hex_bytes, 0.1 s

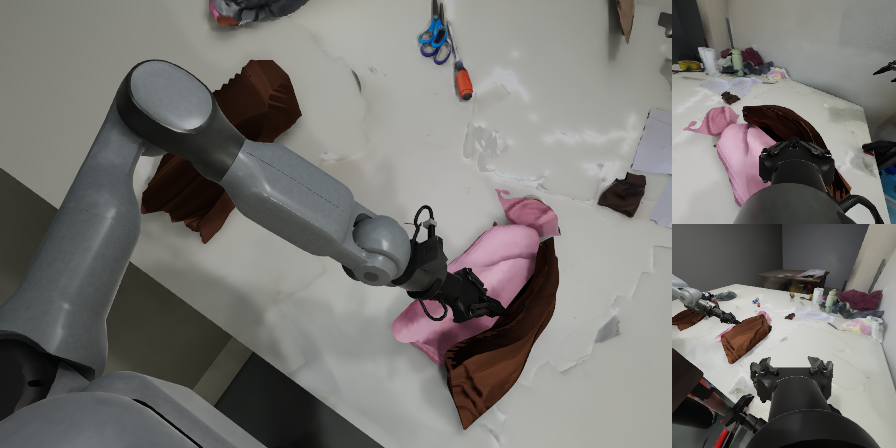R 513 719 -167, 7 60 80, 100 0 -9, 89. L 292 855 186, 83 52 -20, -9 -22 -97, 0. Camera 985, 0 92 38, 100 0 0

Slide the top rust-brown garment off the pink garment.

80080080080080080000081882982C800800800FFF
